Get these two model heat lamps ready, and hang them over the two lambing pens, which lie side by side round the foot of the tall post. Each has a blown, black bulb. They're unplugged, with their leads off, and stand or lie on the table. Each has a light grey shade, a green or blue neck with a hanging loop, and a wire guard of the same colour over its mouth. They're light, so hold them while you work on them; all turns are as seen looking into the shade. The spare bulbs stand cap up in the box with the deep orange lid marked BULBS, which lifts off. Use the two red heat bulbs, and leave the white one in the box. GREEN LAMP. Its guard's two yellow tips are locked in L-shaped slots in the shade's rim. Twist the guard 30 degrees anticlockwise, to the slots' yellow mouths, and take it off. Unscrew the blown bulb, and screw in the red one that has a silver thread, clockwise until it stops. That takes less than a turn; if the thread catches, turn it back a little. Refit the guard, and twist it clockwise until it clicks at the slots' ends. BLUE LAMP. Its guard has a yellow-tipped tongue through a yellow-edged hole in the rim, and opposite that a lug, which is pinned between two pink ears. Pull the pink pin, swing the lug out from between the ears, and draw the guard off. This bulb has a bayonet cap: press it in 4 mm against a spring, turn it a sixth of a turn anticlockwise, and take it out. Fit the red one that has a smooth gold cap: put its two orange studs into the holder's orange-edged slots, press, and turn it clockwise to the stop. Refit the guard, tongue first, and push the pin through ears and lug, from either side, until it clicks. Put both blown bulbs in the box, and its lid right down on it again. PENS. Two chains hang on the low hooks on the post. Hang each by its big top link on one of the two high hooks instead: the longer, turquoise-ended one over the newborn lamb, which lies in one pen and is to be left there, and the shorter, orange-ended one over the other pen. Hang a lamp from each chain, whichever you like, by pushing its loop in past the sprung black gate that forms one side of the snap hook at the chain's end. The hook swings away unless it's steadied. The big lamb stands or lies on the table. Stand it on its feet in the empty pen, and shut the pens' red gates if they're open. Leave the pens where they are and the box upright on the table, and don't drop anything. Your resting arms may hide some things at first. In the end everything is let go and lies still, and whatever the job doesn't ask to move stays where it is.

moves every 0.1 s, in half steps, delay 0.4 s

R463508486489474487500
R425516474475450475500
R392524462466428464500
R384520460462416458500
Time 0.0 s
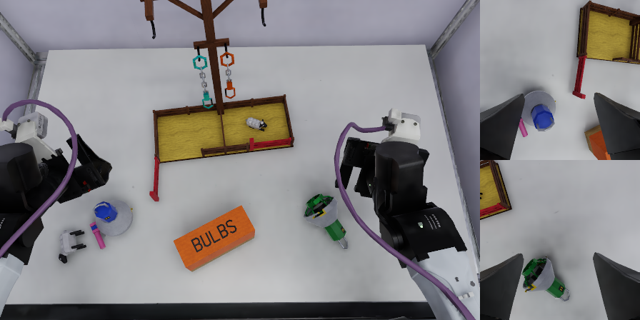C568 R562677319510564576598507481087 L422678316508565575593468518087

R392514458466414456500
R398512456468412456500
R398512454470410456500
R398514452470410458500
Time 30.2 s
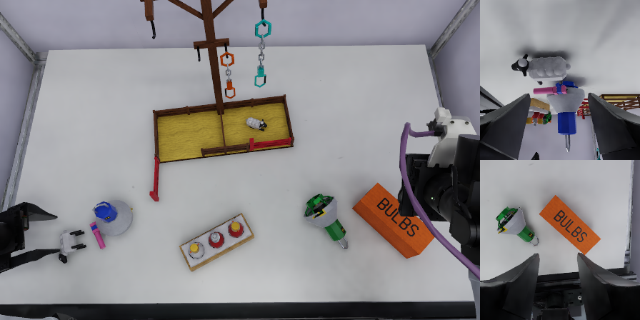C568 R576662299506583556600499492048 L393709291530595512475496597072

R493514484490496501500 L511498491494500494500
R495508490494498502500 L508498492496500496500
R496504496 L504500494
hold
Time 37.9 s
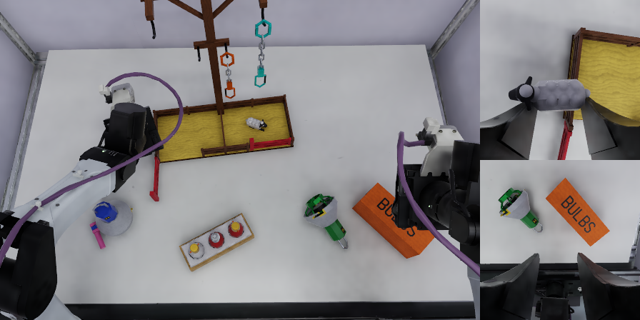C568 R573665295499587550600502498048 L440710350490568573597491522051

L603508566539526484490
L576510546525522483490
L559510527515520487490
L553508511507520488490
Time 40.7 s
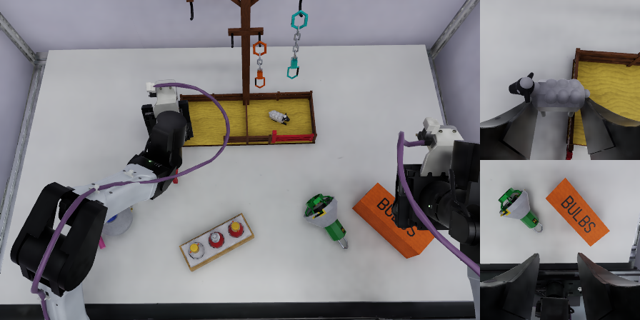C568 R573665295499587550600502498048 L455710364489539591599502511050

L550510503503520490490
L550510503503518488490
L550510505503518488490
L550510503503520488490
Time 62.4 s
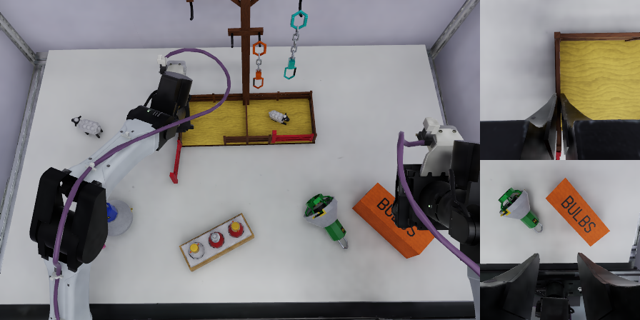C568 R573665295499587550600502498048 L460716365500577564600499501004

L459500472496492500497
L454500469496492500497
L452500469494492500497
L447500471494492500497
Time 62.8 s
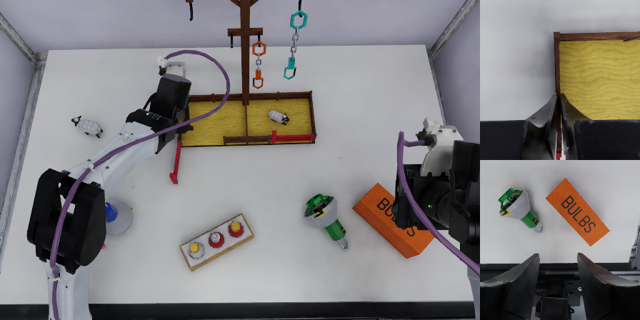C568 R573665295499587550600502498048 L460716364500575566600499501004

L445500471492492500497
L443500471492492500497
L444500469492492500497
L442500469492492500497
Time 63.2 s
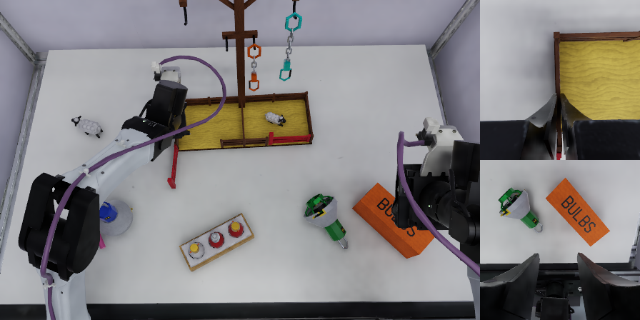C568 R573665295499587550600502498048 L457716361499575567600499503004

L449500473492492500497
L453500475494494500497
L455500478494494500497
L455500476494494500497
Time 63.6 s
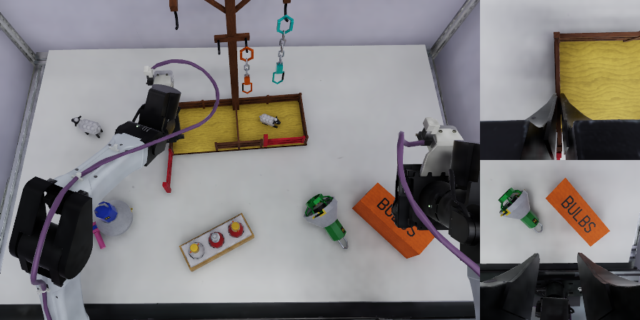C568 R573665295499587550600502498048 L454716359497575567600499506004

L455498478494494500497
L455500478494494500497
L455498478494494500497
L457500478494494500497
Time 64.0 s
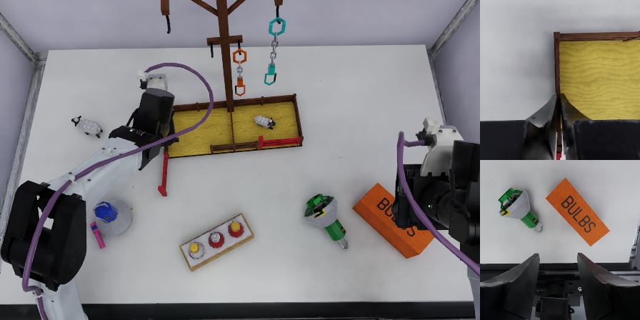C568 R573665295499587550600502498048 L451716356496575566600499507004

L463498482494496500497
L469498486494496500497
L471498488494496500497
L473498489494496500497
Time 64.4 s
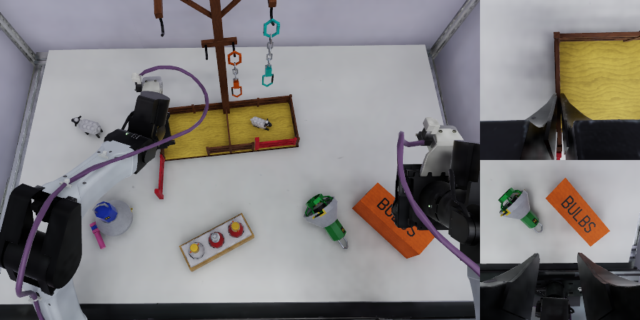C568 R573665295499587550600502498048 L448716355495575566600499509004

L473498489494496500497
L473498489494496500497
L479498489494498500497
L486500493
L498500496
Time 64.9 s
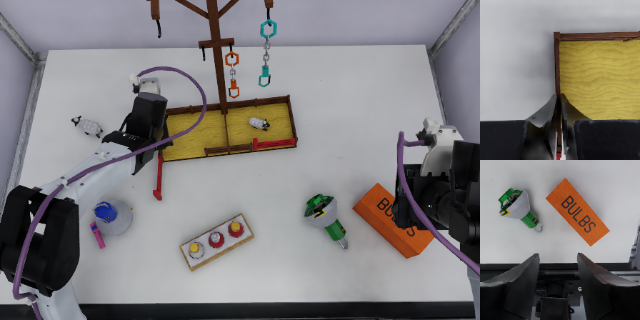C568 R573665295499587550600502498048 L447716354495575566600499509004

L506500498
L508500500
L508498500
L508498500
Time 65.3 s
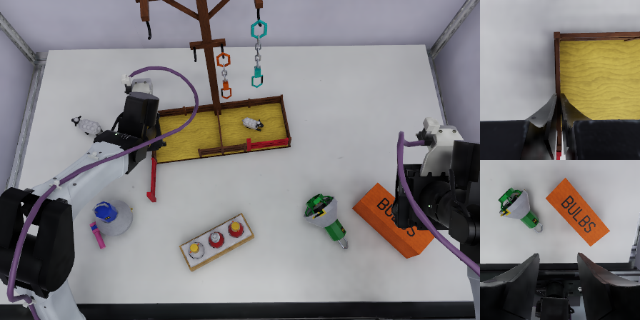C568 R573665295499587550600502498048 L443716353493577564599499511004

L508498500
L506498500
L506498500
L506498500
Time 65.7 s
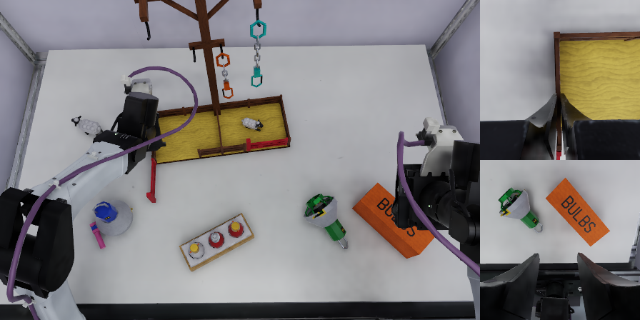C568 R573665295499587550600502498048 L443716353493577564599499511004

L506498500
L506498500
L506498500
L506498500
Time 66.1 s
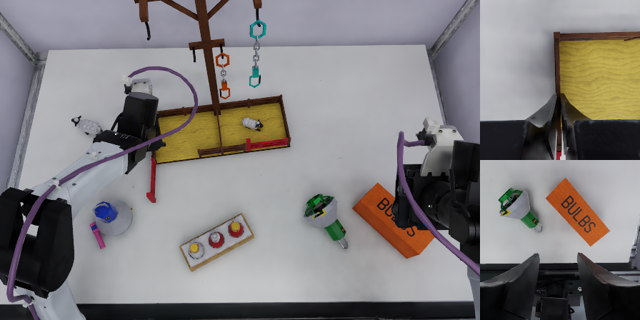C568 R573665295499587550600502498048 L443716353493577564599499511004

L506498500
L504498500
hold
hold
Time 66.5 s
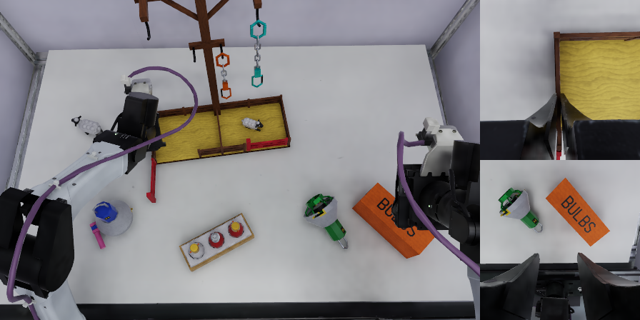C568 R573665295499587550600502498048 L443716353493577564599499511004

hold
hold
L506498502
L514500501
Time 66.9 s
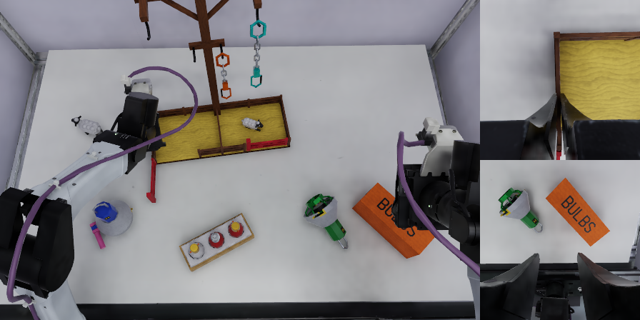C568 R573665295499587550600502498048 L443716353493577564599499511004

L514498501
L516498503
L520500505
L520498507
L520498507
L518498509
L518498509502506498497
L518498509502506498497
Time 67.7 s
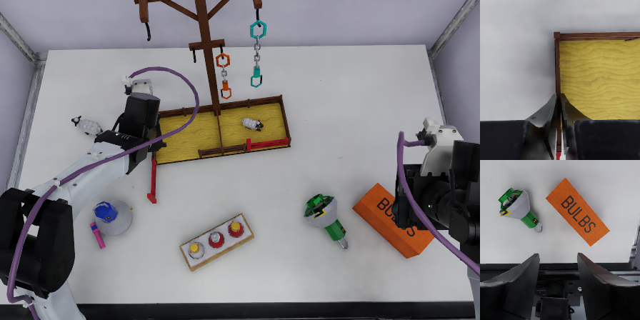C568 R573665295499587550600502498048 L443716352492577563599500513004

L518498509502506498497
L518498509502506498497
L517498511502506498497
L515498511502506496496
L515498513504504496496
L515498513504504496496
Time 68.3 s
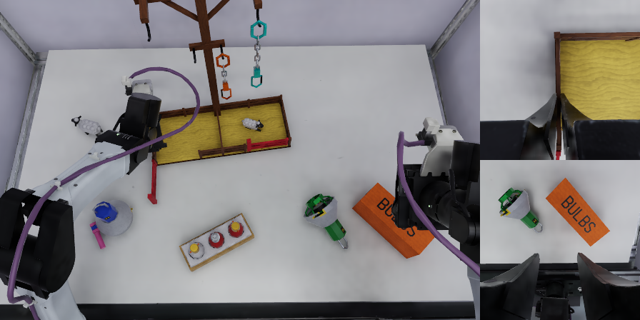C568 R573665295499587550600502498048 L443716352491577563599500513004

L515498513504504496496
L513498513504504496496
L511498511504504496496
L510498509504504496496
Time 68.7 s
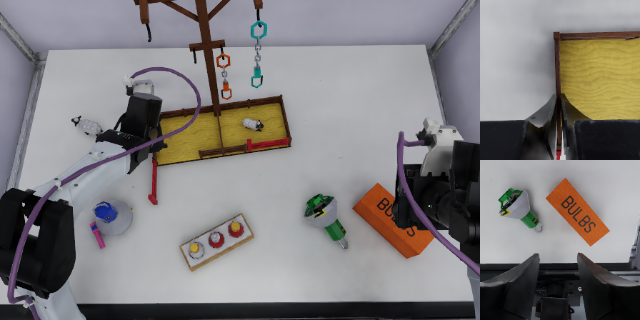C568 R573665295499587550600502498048 L443716351491578562599501513004

L510498509504502496496
L510498509
L508498506
L508498506
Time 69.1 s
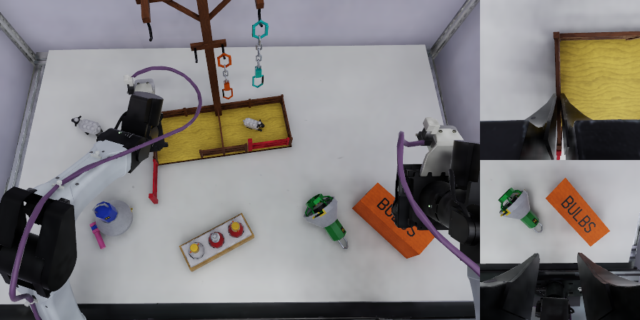C568 R573665295499587550600502498048 L444716352491578562599501512004

L506498506
L504498504
hold
hold
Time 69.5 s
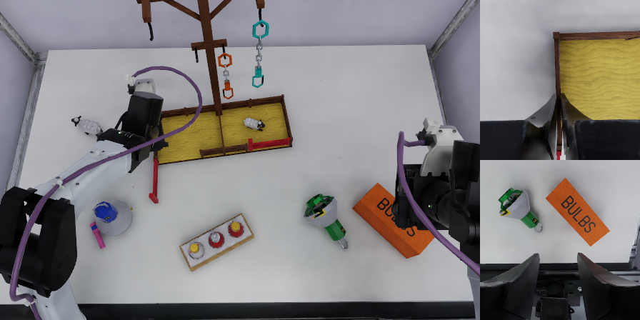C568 R573665295499587550600502498048 L444716352492577563599501512004

hold
hold
hold
hold
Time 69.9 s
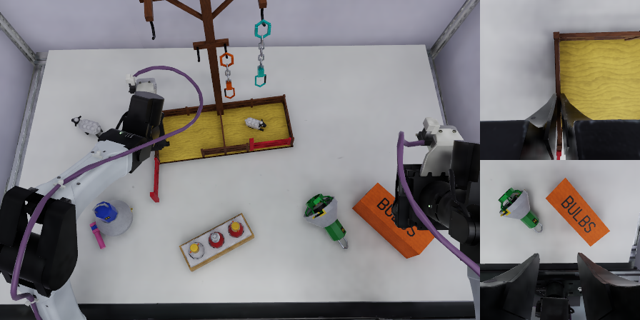C568 R573665295499587550600502498048 L445716353493577564599500511004

hold
L498500500500500500537
L498500500500500500537
L496502496498500500530
L477524473486496505500
L470532466482496507500
L474530465482496505500
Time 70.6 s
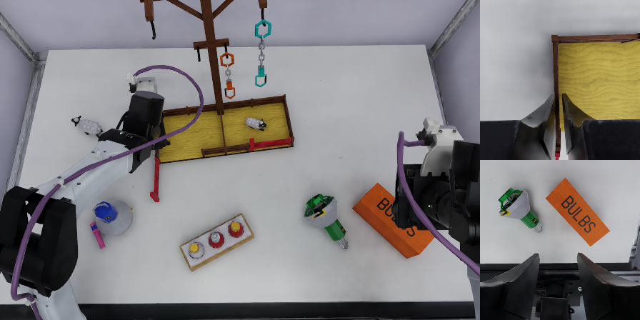C568 R573665295499587550600502498048 L447714355495574567600498510023

L476530465482496505500
L476494467482496505500
L480456471486496505500
L465422484488484501504
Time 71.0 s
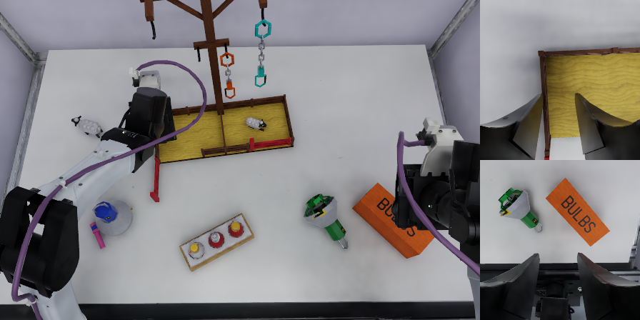C568 R573665295499587550600502498048 L449712357497572570600496508040

L450392503494472498500
L413406513492446496512
L379438507486424497509
L358480500482410499510
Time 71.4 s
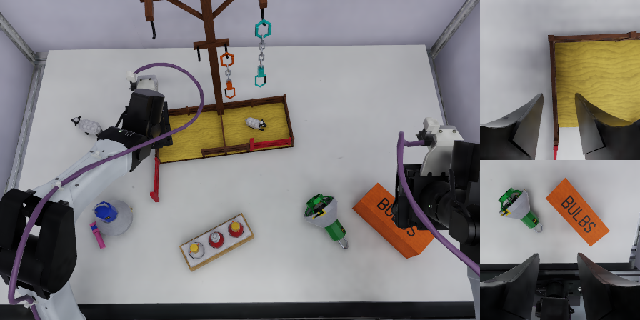C568 R573665295499587550600502498048 L446712353494577564600499510040

L352514496478404501505
L352556492476402503509
L354576488476402505506
L360584488481404509500
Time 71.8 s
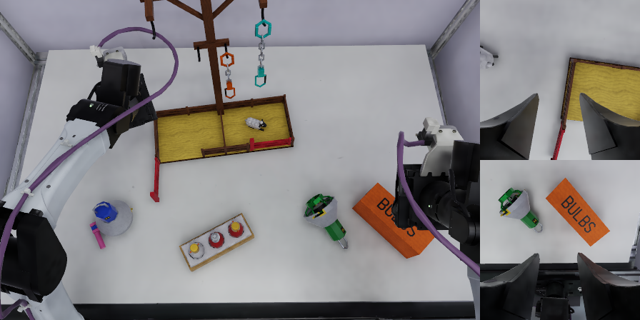C568 R573665295499587550600502498048 L436693359484575564594493532052

L364582491487406511500
L405562487489432511500
L443546481489458511500
L475528477489480511500
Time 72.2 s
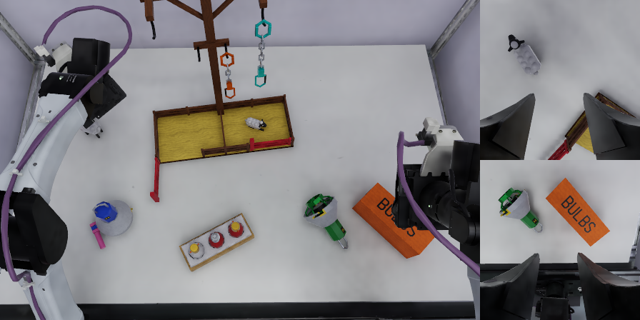C568 R573665295499587550600502498048 L415695363461579547570493571061

L489516483491490510500
L493514490491494510500
L493516490491494510500
L494516492492496508500
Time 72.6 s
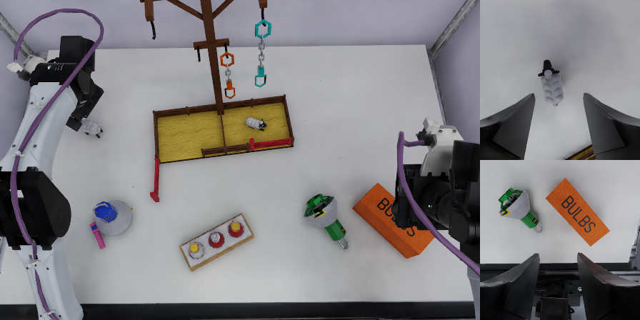C568 R573665295499587550600502498048 L402702364447580530545496589061

L498520494492498506500
L500516494494500504500
L502506498
hold
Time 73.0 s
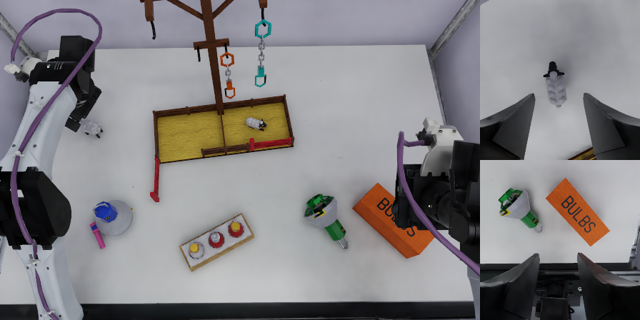C568 R573665295499587550600502498048 L400701363445578528541497591061

L500496502
L500496502
hold
hold
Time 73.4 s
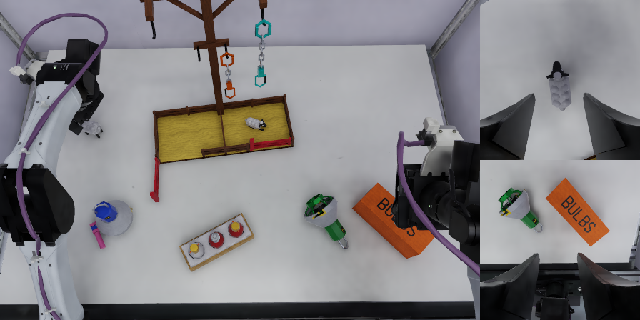C568 R573665295499587550600502498048 L400704362443578524541501591061

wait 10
L504516500502496500500
L506534500502492500500
L508546498502490502500
L508544496500492502500
L506548494498492504500
L504548494498492504500
L500552494496490504500
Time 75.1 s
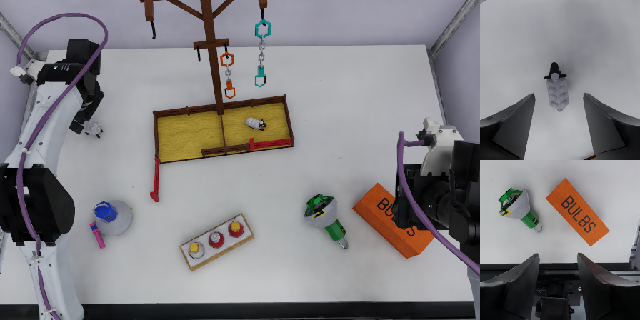C568 R573665295499587550600502498048 L401705363442578525540499592061

L500556492494490504500
L500556492494492504500
L500554492494492504500
L503550490494492504500
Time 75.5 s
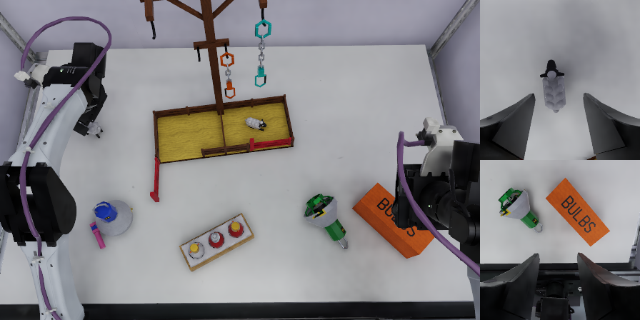C568 R573665295499587550600502498048 L402707363442577526537497593061

L501546490494494504500
L501544488492496504500
L501540488492496504500
L499536488492496504500
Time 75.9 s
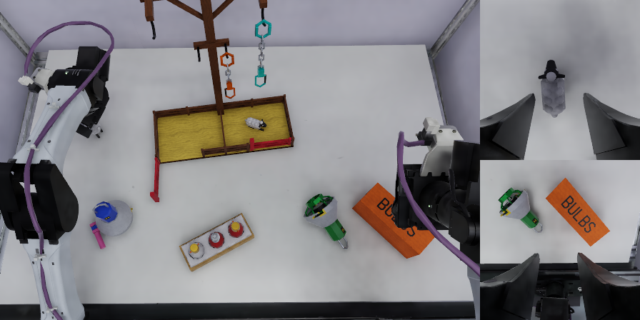C568 R573665295499587550600502498048 L402710363441577524534497594061

L499536488492498504500
L501536488492498504500
L501532488492498504500
L500522492494498502500
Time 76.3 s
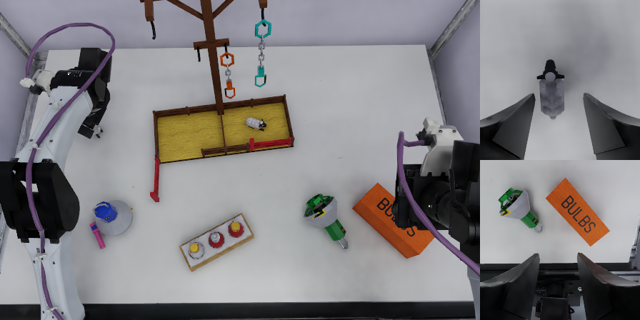C568 R573665295499587550600502498048 L402712363440577524533496594061

L500508494
L498498496
L498494498
L498494498
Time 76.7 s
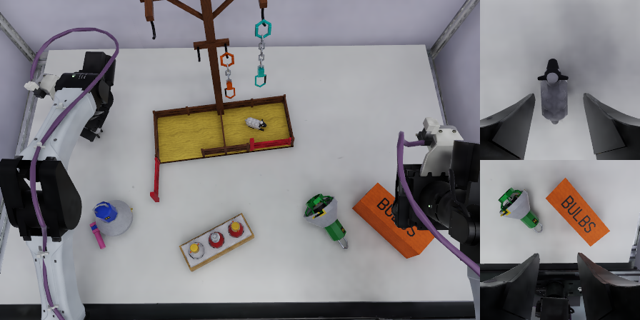C568 R573665295499587550600502498048 L402716362439577521532499595061

L498494500
L498494500
L498494500
L498494500
L498494500
L500494500
L500494500
L500494502
L500494502
L500494502
L502494502
L500494502
L502494502
L500494502
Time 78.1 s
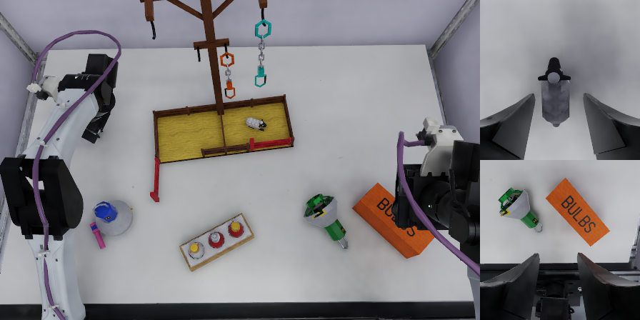C568 R573665295499587550600502498048 L402717362439576520531500595061

L502494502502502500460
L500494502502502500460
L500494502502502500460
L500496500500500500471
L500496500500500500471
L500496500500500500471
L500496502
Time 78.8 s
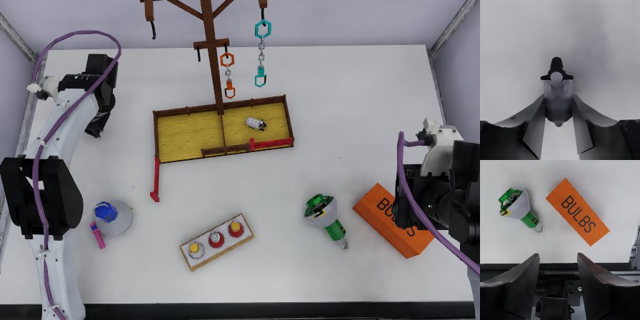C568 R573665295499587550600502498048 L402717362439577520531500595030

L500496502
L500496502
L500496502
L500496502
L500496502
L502496502
L500496502
L500496502
L500496502
L500496502
L500496502
L500496502
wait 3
L500452500
L500406500
L512372499498508498490
L523366489492516496490
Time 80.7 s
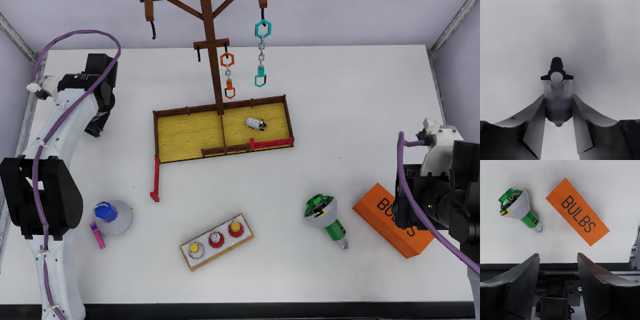C568 R573665295499587550600502498048 L402716362439576520531500595030

L560418473479544489490
L598468465467572484490
L628518465461594482490
L643530478465606480490
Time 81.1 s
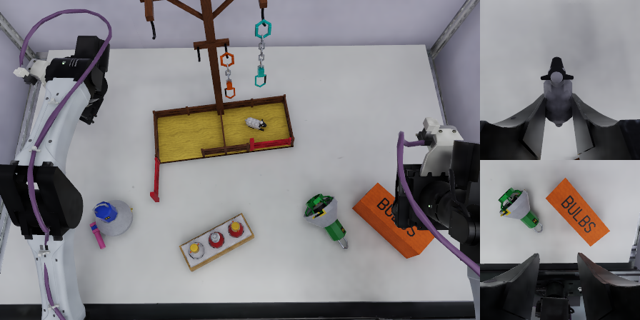C568 R573665295499587550600502498048 L402700366439575526532494594030

L642526496479610481490
L638520507489612483490
L636520509497614486490
L637516513503614488490
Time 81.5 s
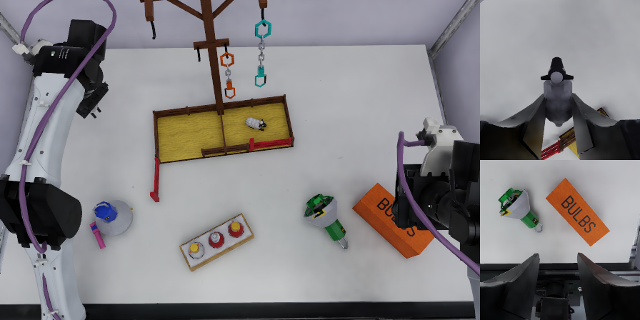C568 R573665295499587550600502498048 L411689361449580532553500585030

L637518513509616490490
L639518514513616491490
L638524511518616493490
L637524513524614493490
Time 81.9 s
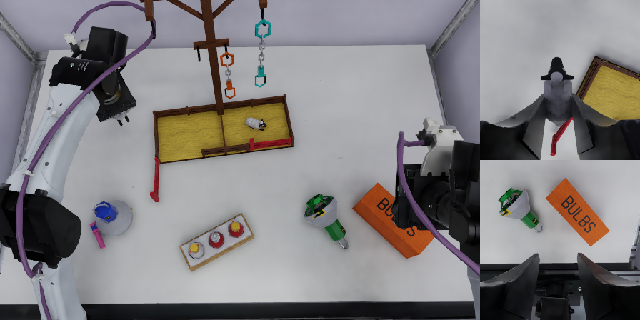C568 R573665295499587550600502498048 L431689357478587544591502542030

L609548514522590493490
L581568518520566493490
L551588519514540493490
L535596520510524493490
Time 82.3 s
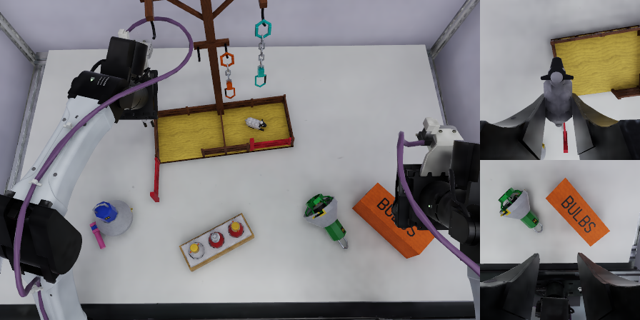C568 R573665295499587550600502498048 L446690356502586551600499498030

L529570520511514491490
L525548521509510490490
L523536515505508490490
L521532511502508492490
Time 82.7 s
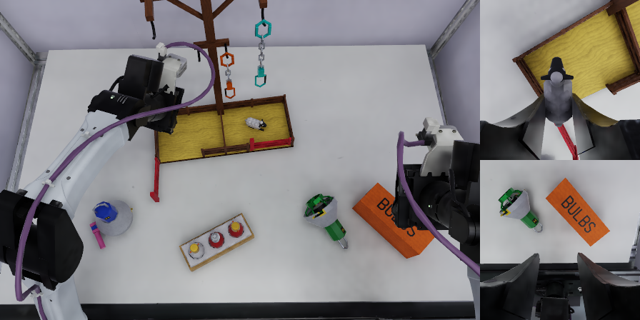C568 R573665295499587550600502498048 L456700355520583552593501463030

L520536505498508492490
L518538503496508494490
L514538501496506494490
L510536499496504496490
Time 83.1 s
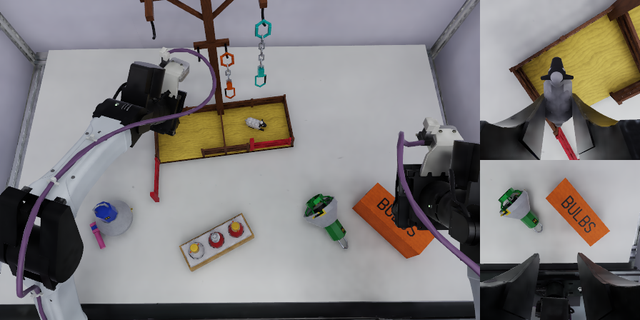C568 R573665295499587550600502498048 L457703357522581555592502461030

L506530496
L502516498
hold
L500494504
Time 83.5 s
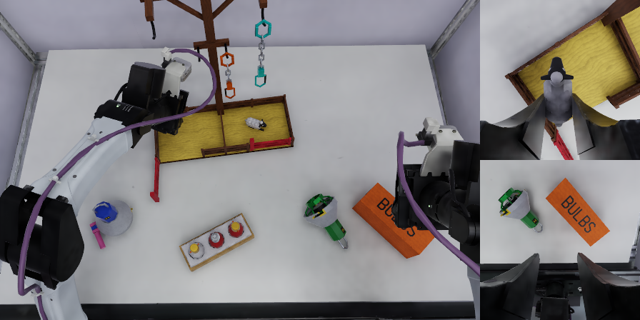C568 R573665295499587550600502498048 L458704358525579555591500459030

L500494502
L498496500
L498496500
L498496500
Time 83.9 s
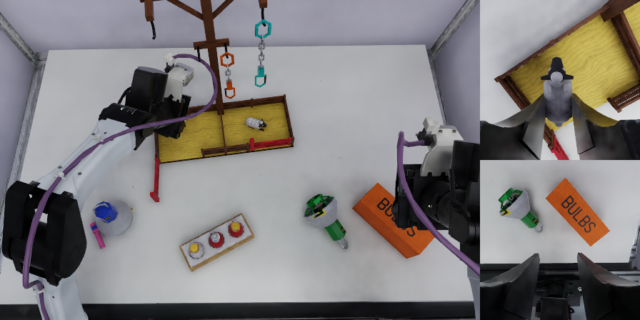C568 R573665295499587550600502498048 L459708357527580554591498458030

L500496500
L498496500
L498496500
L498496500
L500496500
L498496500
L498496500
L498496500
hold
L500508498
L500516496
L500520496
L500526494
L502526496
L502528498
L504524500
L504524500
L504526500
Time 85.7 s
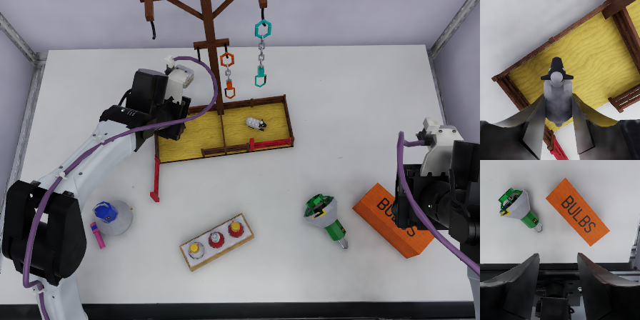C568 R573665295499587550600502498048 L459710357526580553591498458030

L504526498
L504524498
L504522498
L504520498
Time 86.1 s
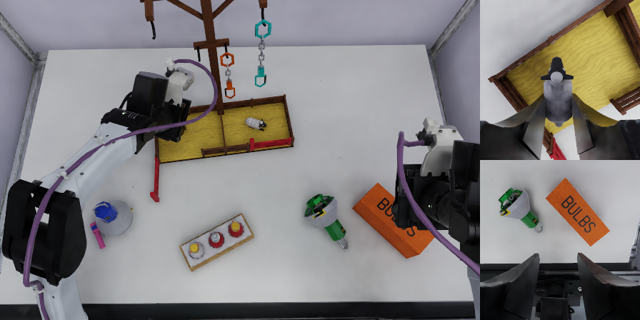C568 R573665295499587550600502498048 L459711357527580554591498458030

L502522498
L502522496
L502520496
L502516496
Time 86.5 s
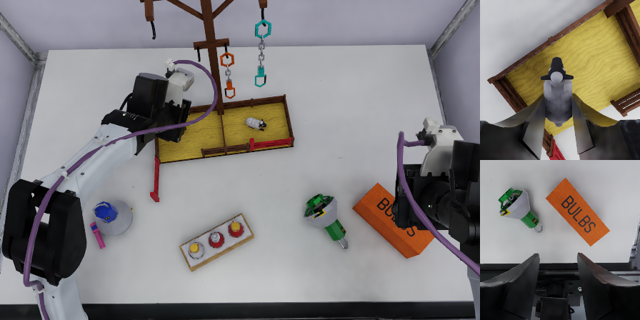C568 R573665295499587550600502498048 L459712357527580554591498458030

L502510498
hold
hold
hold
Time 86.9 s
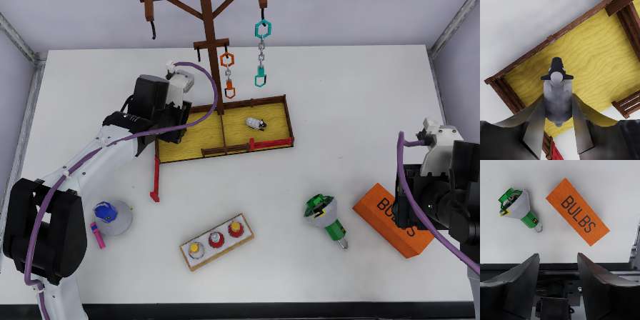C568 R573665295499587550600502498048 L459714356527580554591498458030

hold
hold
L500500500500500500529
L500498500500500500529
